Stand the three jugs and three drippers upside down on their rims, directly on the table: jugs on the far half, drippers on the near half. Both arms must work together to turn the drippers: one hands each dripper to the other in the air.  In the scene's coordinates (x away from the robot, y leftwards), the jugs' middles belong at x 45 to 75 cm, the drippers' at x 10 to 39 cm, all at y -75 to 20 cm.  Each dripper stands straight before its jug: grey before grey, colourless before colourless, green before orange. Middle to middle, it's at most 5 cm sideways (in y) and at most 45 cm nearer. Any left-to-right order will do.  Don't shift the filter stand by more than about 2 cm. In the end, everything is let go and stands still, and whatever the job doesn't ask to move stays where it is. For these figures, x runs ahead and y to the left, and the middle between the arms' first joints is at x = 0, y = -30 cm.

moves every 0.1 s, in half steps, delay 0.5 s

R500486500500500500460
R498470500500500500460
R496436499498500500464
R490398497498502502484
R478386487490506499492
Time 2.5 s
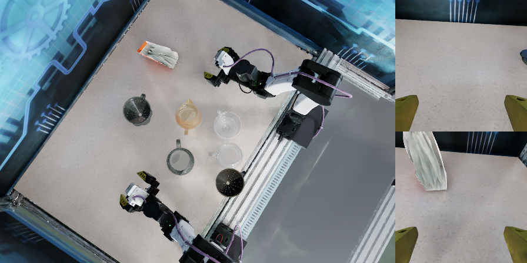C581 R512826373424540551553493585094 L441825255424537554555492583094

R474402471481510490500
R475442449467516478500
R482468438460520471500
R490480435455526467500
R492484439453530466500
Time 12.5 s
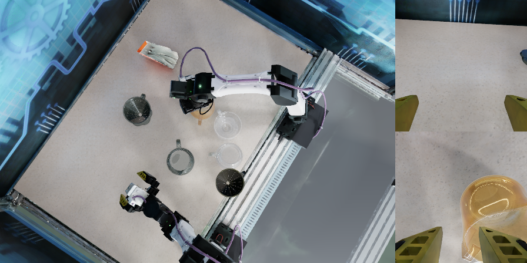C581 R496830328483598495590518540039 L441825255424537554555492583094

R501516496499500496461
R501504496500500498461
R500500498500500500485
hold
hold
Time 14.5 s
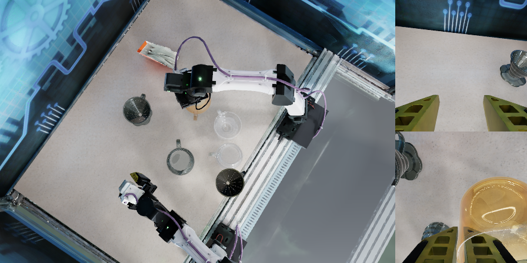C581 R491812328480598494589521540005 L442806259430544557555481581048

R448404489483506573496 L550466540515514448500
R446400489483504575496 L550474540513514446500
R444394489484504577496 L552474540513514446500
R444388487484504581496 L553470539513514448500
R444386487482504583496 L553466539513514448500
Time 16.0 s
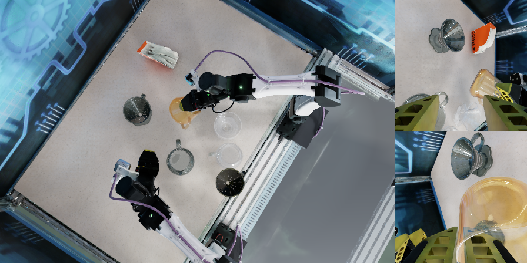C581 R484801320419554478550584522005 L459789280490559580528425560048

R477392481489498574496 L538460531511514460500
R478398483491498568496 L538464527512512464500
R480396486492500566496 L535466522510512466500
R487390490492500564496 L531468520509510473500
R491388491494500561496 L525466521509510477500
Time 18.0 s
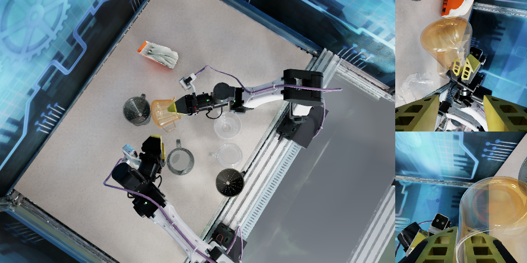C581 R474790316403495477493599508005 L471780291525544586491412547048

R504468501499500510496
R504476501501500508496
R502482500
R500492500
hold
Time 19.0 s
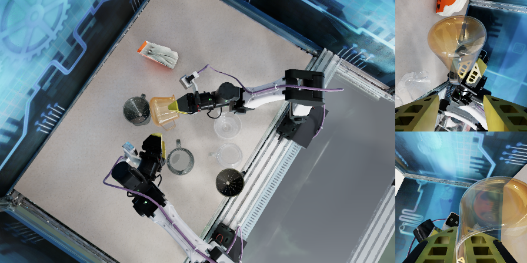C581 R475781316404483478480598508005 L471778292527542587492411545048

L522536527511494491500
L519530520509494491500
L509510523510492497500
L501498524510490501500
L503504524506492499500
L505514520504492498500
L500518516501490496500
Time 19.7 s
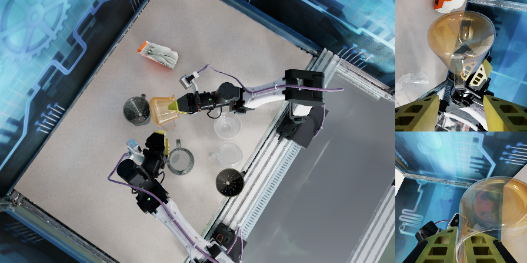C581 R475781316404483478480598508005 L475782295529539587490410543048

L496526515498490496500
L496528517498492496500
L496528517496492497500
L496526515496492497500
L493524509496492497500
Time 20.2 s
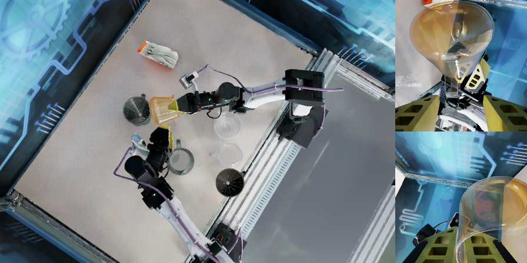C581 R475780316404482478480598508005 L477781299529533590490408537048

L490520503498492496500
L490520501498492496500
L490520501496492497500
L490522499496492497500
L492522499496494497500
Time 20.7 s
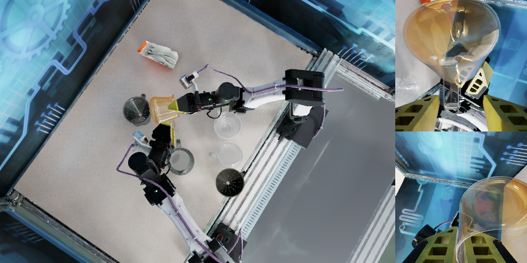C581 R475780316404482478480598508005 L479782302529532590489408537048

L496518499496496499500
L496508499
hold
hold
hold
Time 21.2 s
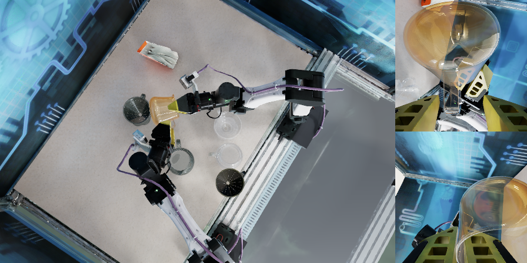C581 R475780316404482478480598508005 L478783303527532591488408537048

L502498500500500500460
L502498500500500500460
L502498500500500500472
L502500498500500500488
L502500498500500500488
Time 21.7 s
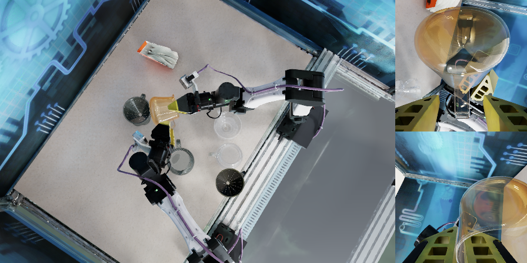C581 R475780316404482478480598508005 L477785303526533590487408538048

L500500498500500500488
R500500502498500498534
R500500500498500498534
R500502500500500498523
R502510500 L502490502
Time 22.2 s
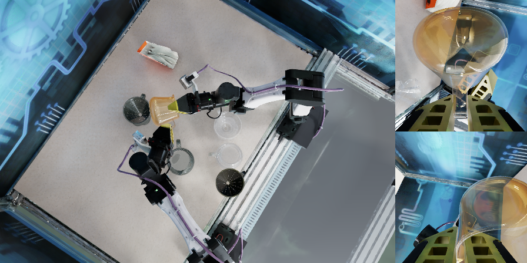C581 R475781316404482478480598509005 L477785303526533591487408538013

R502512502 L500488502
R502512500 L500488502
R504512499 L500488502
R504510499 L502488502
R521514505 L500488502
R537518509 L500488502
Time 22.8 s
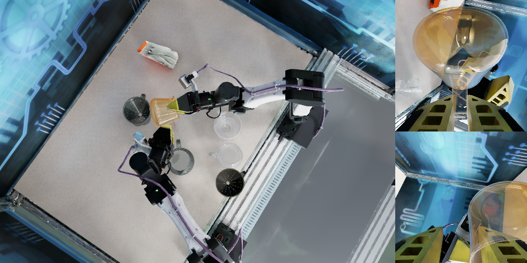C581 R474779316404481478479597509038 L477786302526535590486409539013

R564522514 L498486500503502506490
R579518520 L496484499503502508490
R565508518 L496484499503502508490
R566504514499496504500 L487476494500502518490
R574506511499496506500 L478468489500502528490
R568510509499496504500 L476466489500502528490
R570506509499494504500 L469466480497500537490
R574504511501494506500 L464470472494500545490
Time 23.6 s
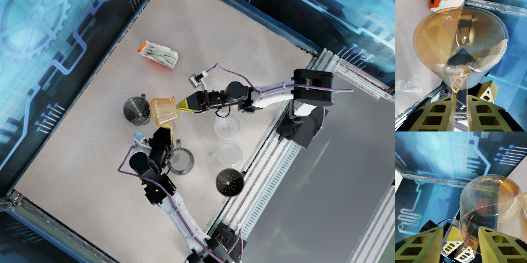C581 R483783319403485480483598509038 L477786302526535590486409539013

R572508509501494504500 L459466467491502552490
R559508502501494504500 L457464463491502558490
R532504496501492504500 L459470461489504558490
R517504494500494502500 L462478458487504558490
R511504494 L462484456487504558490
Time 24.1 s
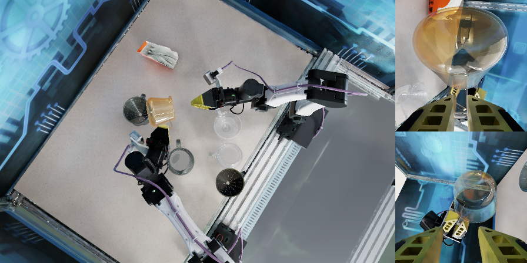C581 R496785322403484481482598508038 L474782301523539589499408540013

R509504495 L460486457487504558490
R509504495 L460488457490504560490
R509504495 L458486459490504562490
R507502495 L458486459492504562490
R506500497 L458488459492504564490
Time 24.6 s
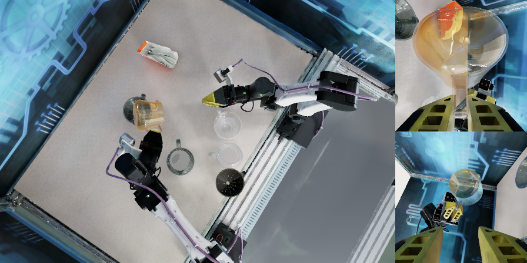C581 R503786324404483480481598509038 L467777297510549587527415545013

L456494459492504564490
L458506459492504564490
L456524459492502562490
L451530464492502562490
L445528467494502565490
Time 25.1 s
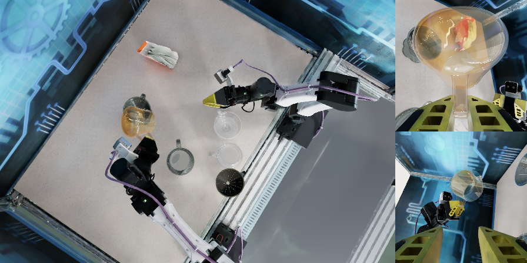C581 R504786323404483479481598508038 L460779291496556583552431549013

L444520469497502567490
L442518469497504571490
L442516471497504571490
L442522475499504569490
L445528477501502566490
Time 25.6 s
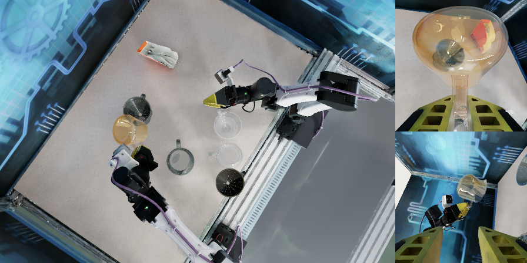C581 R505786323404482478480598508038 L454786285481559579572454552012

L454536484503500554490
L461540493504500544490
L466538500507500535490
L468554504506498528490
L474572501505498520490
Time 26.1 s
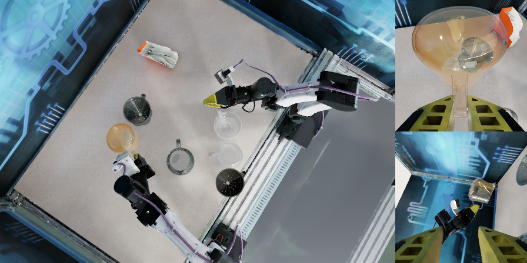C581 R505786323404482478480598508038 L448799279466556576584481551012

L478580499504496514490
L480554499506496513490
L478542501506496515490
L478532501508496515490
L480536501506496513490
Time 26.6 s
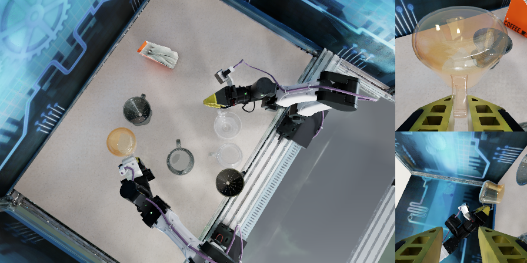C581 R505786323404482478480598508038 L445812277459550577587496549012

L485540496503496510490
L487534496503496510490
L485524496503496510490
L487520496503496510490
L487518494503496510490
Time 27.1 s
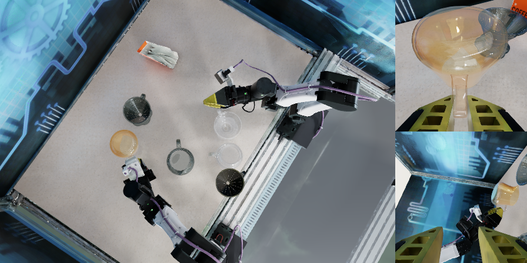C581 R505786323404482478480598508038 L445825277459549577587497549012

L491520491503496508490
L491522491501496506490
L491522491501496506490
L491520491501496506490
L493516491501496506490
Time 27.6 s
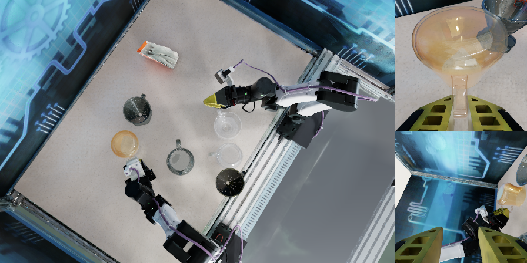C581 R505786323404482478480598508038 L444831278458548577587498549012

L493512491501496504490
L493508491501496504490
L493508491501496504490
L493508491
L493508491
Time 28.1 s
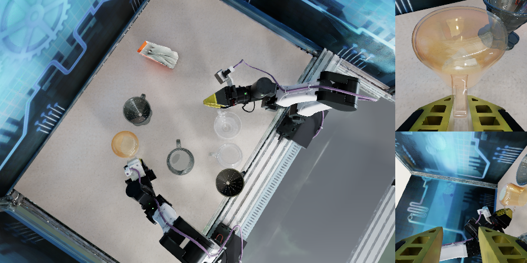C581 R505786323404482478480598508038 L444834278457547577587498549012

L495508491
L497506492
hold
hold
hold
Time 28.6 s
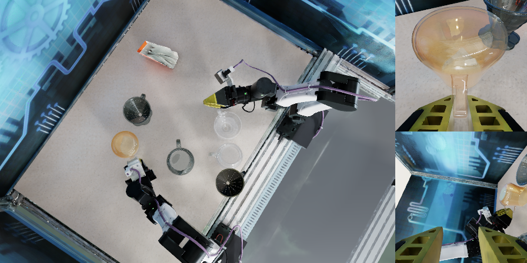C581 R505786323404482478480598508038 L444834277457546578587499549012

L500502500
L500506500
L500512500
L500516500
L500512500
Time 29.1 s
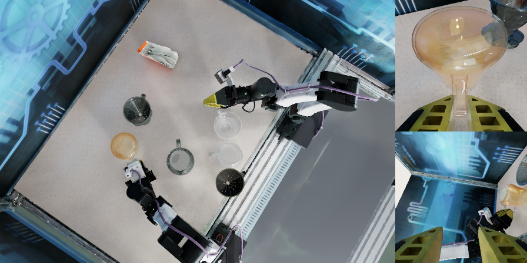C581 R505786323404482478480598508038 L443835276455546577586500550012

L502514500
L504520498
L504520498
L506526497
L507530495495500495490
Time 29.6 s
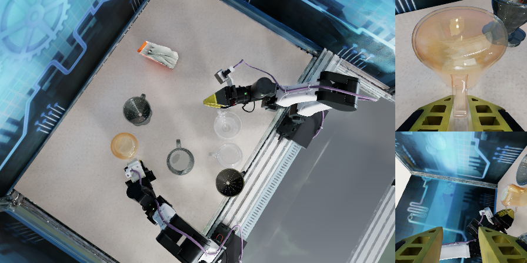C581 R505786323404482478480598508038 L443837277455545577586500550012

L507530495495500495490
L509536493495500493490
L511540491493500491490
L513540490493500491490
L500500500500500500490
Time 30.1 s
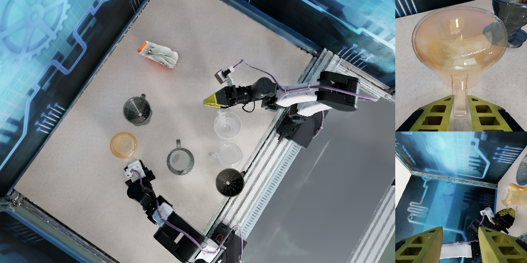C581 R505786323404482478480598508038 L442837277454543578586501550012

hold
hold
hold
R501500504504500498510 L502500500500500498536
R501500508507500495510 L500498500500500498536
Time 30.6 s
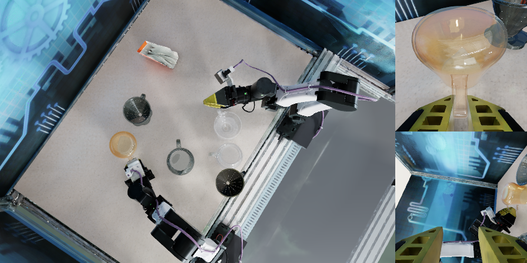C581 R505786323404482478480598508038 L441838278453540579586503550012

R504500518519500488505 L503488494500500498527
R507502521530498482500 L507480489
R507500523537498477500 L515456474
R503498522541496475500 L527438462
R499506510531494478500 L528452466495502495500
R501516508531492476500 L531456474493504491500
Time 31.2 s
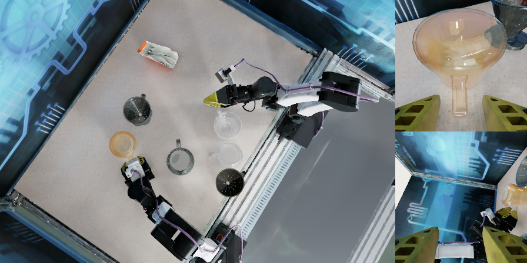C581 R505785324404483479481598510047 L441838278453539579586503550047

R503518510529492474500 L536464479490506485500
R506506513529494478500 L537464477490506481500
R508492515534494482500 L545454490487506477500
R510494517538494479500 L553454503483508474500
R508496513532494482500 L548464510483506474500
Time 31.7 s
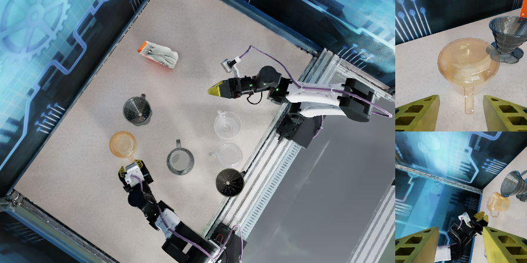C581 R508783330402496480490595529047 L441825274449533579585507552047

R512496513532494480500 L561470520478506471500
R514500514532494480500 L576484523471504463500
R512494515530494482500 L573492519471504461500
R512490515532494484500 L579488516469500462490
R514492514532492482500 L582490512467498460490
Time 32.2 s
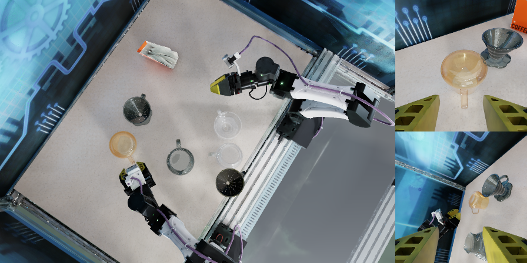C581 R509785335403512481502589545047 L445812272451537579586505551047

R514490514530494482500 L582490510467498462494
R514492518532496482500 L588488509467498460500
R513496521534496480500 L590492507464496458500
R513498525532498480500 L585498503465496460500
R512498529532500480500 L589514505460498459500
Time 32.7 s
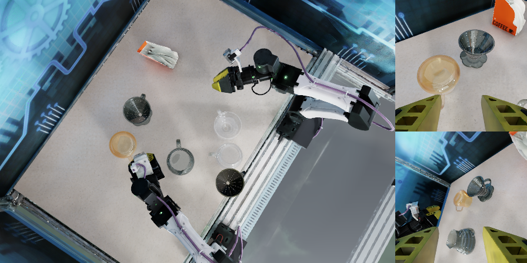C581 R511785339405526484511579560047 L456805279462551577589500545041

R512502531533500478500 L593530502454498458500
R512504527529500478500 L585534499456496459500
R512502529531500478500 L589534499457496461500
R512502531533500478500 L591534498456496459500
R512500531529500478500 L584532497459498463500
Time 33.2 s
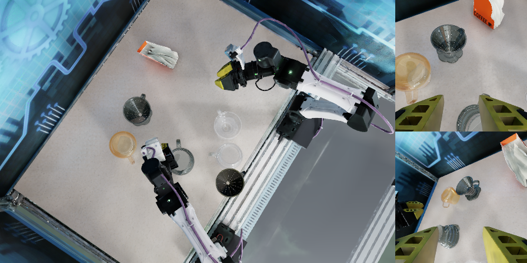C581 R514783342408536488516565574047 L470797287474565571591491541038

R512500533531500478500 L587538499459498463500
R514500532531502478500 L590542496457498463500
R512498531529500478500 L590540496459500463500
R512498531531502478500 L595544498459500461500
R512496533531500478500 L596546496459500461500
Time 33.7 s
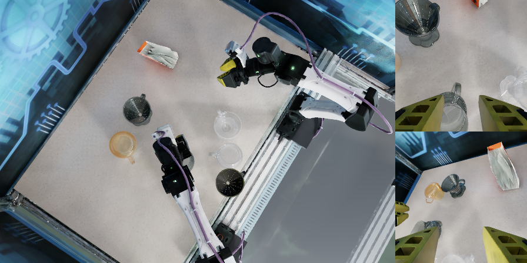C581 R516782346412547496522548585047 L484800294489580559590482541038

R514498530532500480500 L594544496459500463500
R512496527528500480500 L592544492459500465500
R511496525526500483500 L581538488461500467500
R507496521522500483500 L570532483466500470500
R506494517518500486500 L562528478468498474500
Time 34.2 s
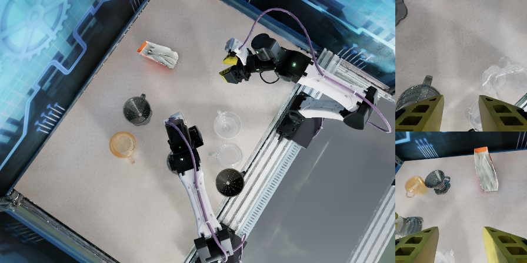C581 R519782351417556506527530592047 L496806301503589546587475542038

R504494516515500488500 L555524475469498478500
R502494512511500491500 L549518475471498480500
R499492508509498491500 L543516474473500481500
R499492508509498491500 L543516472474500483500
R499490508509498493500 L543516470474500483500
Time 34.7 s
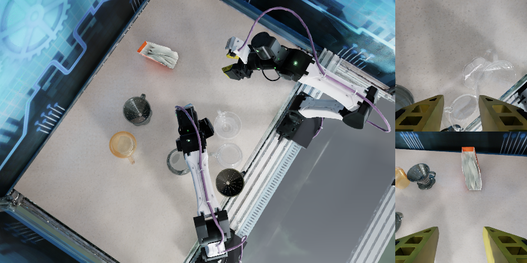C581 R521782356422561516530513595047 L507813306517592535584468543038

R499492506507498493500 L543516472474500483500
R499492506507498493500 L543518472474500483500
R497490504505498493500 L537514471474500485500
R497490504505498495500 L532512468476498487500
R496492502 L530508466476498489500
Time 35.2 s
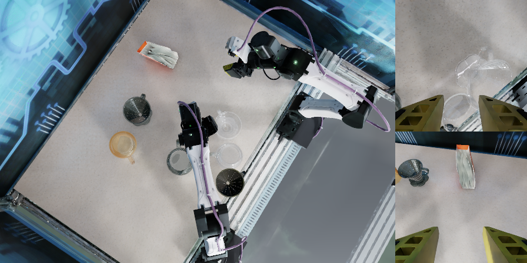C581 R522782358425563520530506595047 L511815308522593531583466544038

R496492501 L528506466478498489500
R496494501 L528506466478500489500
R496496499 L528506466478500489500
L524508467479500491500
L516508470481500492500
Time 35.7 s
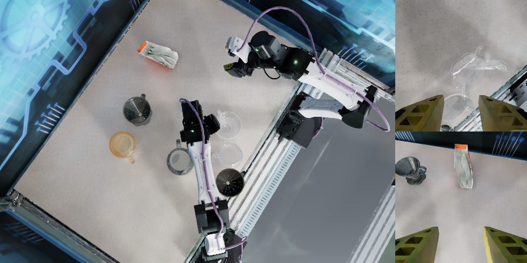C581 R522782358426564521530503595047 L514817309525593529582464545038

L509506473485498496500
L503504479490498497500
L500502488
L499500492
hold
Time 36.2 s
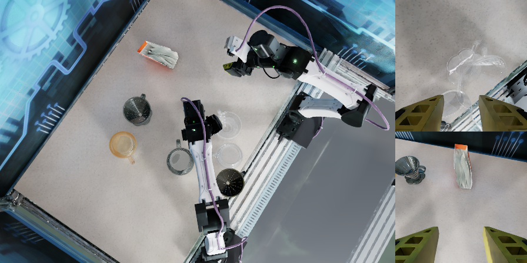C581 R522781358427565521529502596047 L516817308528593525581463546038

hold
hold
hold
L504506501
L512514502
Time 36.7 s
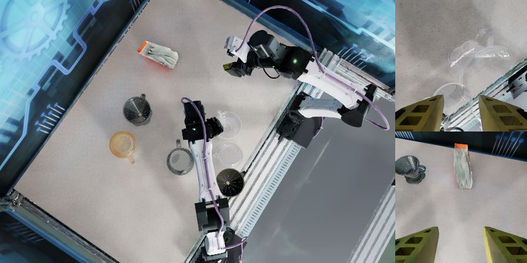C581 R522781358427565521529502596047 L517818305529594520580465549038

L521530503
L533546502
L531554508
L526554517506498503500
L515548524508498503500
L509548523506498503500
L505540522506498503500
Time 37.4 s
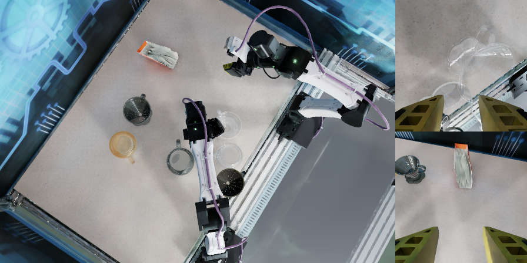C581 R522781358427565521529502596047 L519820304530594518580465549038

L502536514504498503500
L501530508
L499524508
L499520506
L499520504
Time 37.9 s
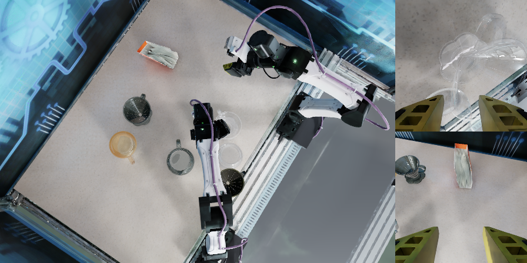C581 R522781358427565521529502596047 L524827305530594518580465549038

L499522504
L499522504
L498518502501500504462
L498512502501500504462
L496504502501500504485
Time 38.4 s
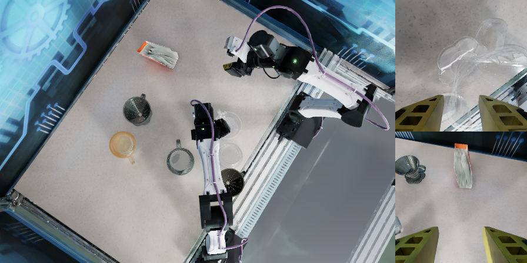C581 R522781358427565521529502596047 L524829306530593519579464549038

hold
hold
hold
R499498496496502499500 L497484506
R499498492494502497500 L497470510
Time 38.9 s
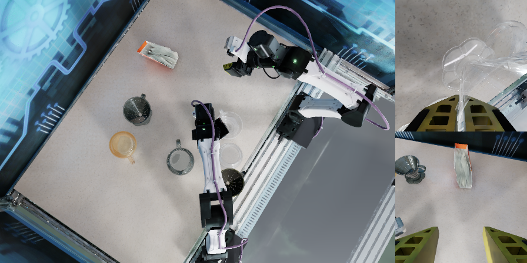C581 R522781358427565521529502596047 L525831306529594519580465549004

R498498482485502494500 L497442521
R503504473476504489500 L497416527
R507510477478504489500 L500420518
R511512472474504485500 L503418508
R510514466470504484500 L504420499489500495496
R508512467472502485500 L503436496489500495496
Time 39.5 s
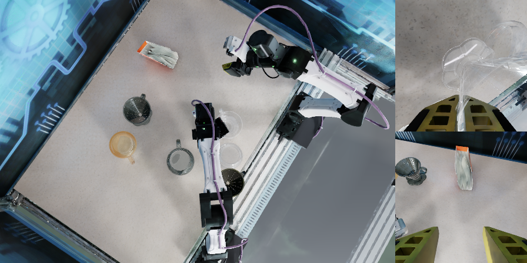C581 R521780358426564521528502596047 L524831308528594520580466549004

R509514461468502486500 L503430494494502497496
R510514454463502483500 L504428485492502499496
R507510449459502481500 L498428482499506508496
R507510445457502481500 L493430475508512515496
R513514444455502480500 L487438461513518523496
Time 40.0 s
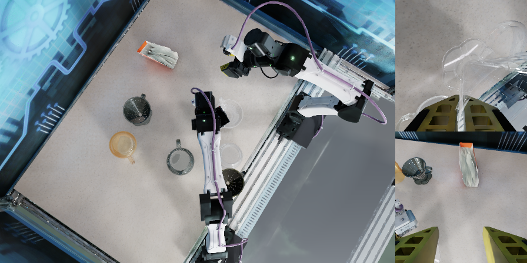C581 R519778355429569516531510595047 L523817316527593524581465547004

R515514442455502480500 L480424456522522529496
R515512442455502478500 L476408457533524534496
R512510440455502478500 L474394469543526537496
R514510440455502478500 L471394482549528538496
R515510442455502478500 L470402488550528540496
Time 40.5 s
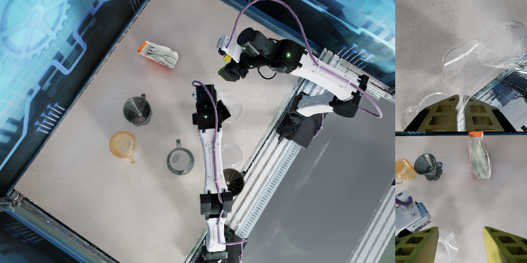C581 R518777350434575505533523592047 L522808318523594525583468546004

R517510441455502476500 L468412488548528540496
R515508442453502476500 L468414490548526540496
R516508439453502476500 L469414492550526540496
R516506437453502476500 L469410494552528542496
R518504437455502476500 L469410496552528542496
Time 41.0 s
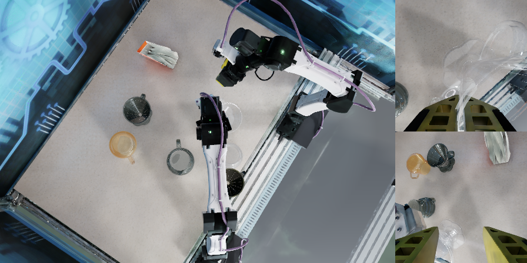C581 R516776342439579491536538585047 L519800309509594533593480531004

R516502437455502476500 L469410498554528541496
R516502439453502476500 L470412500554526541496
R516502439453502476500 L469414498554526543496
R516500439452502474500 L468412500556526543496
R516498439452502474500 L468412500556526543496
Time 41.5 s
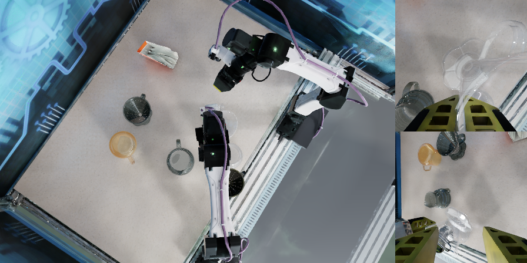C581 R515776335445580475541551575047 L515794303495587549599497515004

R516496439452502474500 L464410501558526543496
R517496441452502474500 L462410501558524545496
R516494439452502474500 L464410499560524545496
R517492441452502474500 L468408500560524545496
R517492441452502474500 L470406500560526543496
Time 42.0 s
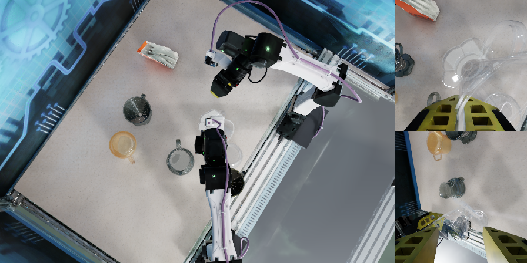C581 R514775327451577460546562563047 L512791298488574566599517499004

R515492448455502476500 L476404501557524539496
R516494454461500477500 L484406504553522534496
R517496459465500478500 L493408505548522530496
R515496462467500478500 L492410503546520528496
R517496461467500478500 L492414499546520526496
